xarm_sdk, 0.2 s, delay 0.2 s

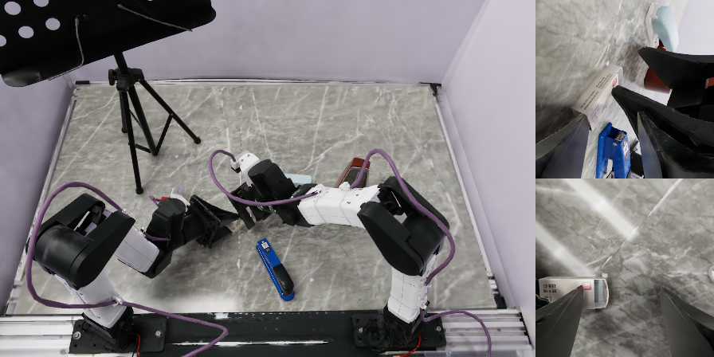R 307 19 33, 52 49 -70, 69 -73 -1, 75. L 259 72 34, 62 -64 -46, 32 -33 89, 47. Camera -183 8 952, 53 -3 -85, -2 -100 2
right.set_servo_cartesian([307.4, 18.5, 33.1, -179.6, -45.5, 42.9])
right.set_gripper_position(726)
left.set_servo_cartesian([259.3, 72.5, 34.2, 117.3, -0.1, 44.2])
left.set_gripper_position(450)

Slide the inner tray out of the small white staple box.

right.set_gripper_position(732)
left.set_servo_cartesian([247.8, 83.2, 34.5, 117.5, 0.0, 44.3])
left.set_gripper_position(439)
